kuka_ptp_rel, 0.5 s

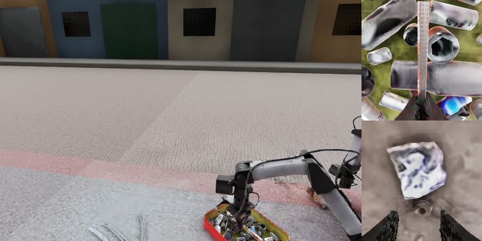R joints -17 130 43 -3 -1 -84, 248 -308 135, -1 0 -100, 92 -39 0, 39. L joints 42 129 110 -73 0 40, 312 517 352, -4 -4 -100, 3 -100 4, 5. Camera -142 1089 1063, 80 -49 -35, -53 -85 0

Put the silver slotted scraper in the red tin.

R: PTP_REL {A1 -0.13, A2 1.74, A3 0.24, A4 1.46, A5 -0.01, A6 -0.12}
R: GRIP(39.6)
L: PTP_REL {A1 0.03, A2 -0.29, A3 2.13, A4 -2.21, A5 -0.11, A6 -0.05}
L: GRIP(33.7)
